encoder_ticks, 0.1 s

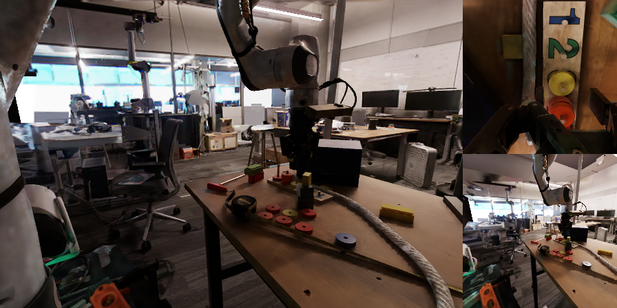R joints -1 27 9 -103 -6 131 -70, 655 79 83, 3 -2 -100, -99 17 -3, 48. Camera 65 -296 269, 64 74 -22, 76 -65 -2
2038,2360,2148,878,1983,3539,1249,48

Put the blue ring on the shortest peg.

1994,2210,2130,756,2033,3502,1271,48
